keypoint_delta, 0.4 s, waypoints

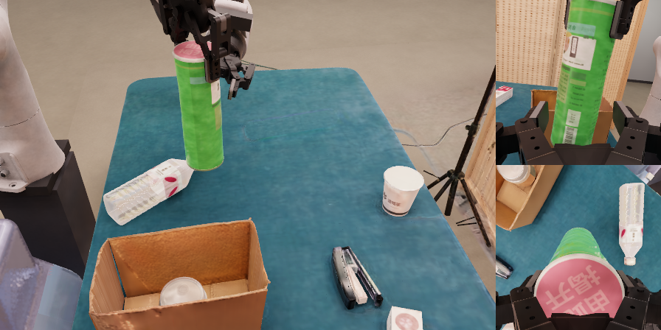R -78 310 618, 0 100 -1, -67 1 74, 63. L -67 396 701, -12 4 -99, -98 -17 11, 62. Camera 660, 0 63 77, 100 1 0

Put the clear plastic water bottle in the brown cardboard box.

R505498470475500531527499471 L480507521547522481527589532
